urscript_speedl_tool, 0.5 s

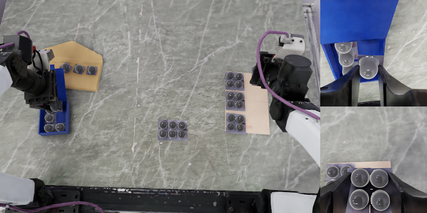R 323 729 372, 10 51 85, 99 0 -12, 50. L -307 767 269, 13 98 13, 99 -14 9, 23. Camera 833, 1 94 33, 100 -1 0

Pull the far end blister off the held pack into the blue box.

speedl(in_tool([-0.026, 0.004, 0.017, -0.01, -0.01, 0.00]), a=5) # right
rq_move(123) # right
speedl(in_tool([0.000, 0.000, 0.000, 0.00, 0.00, 0.00]), a=5) # left
rq_move(206) # left
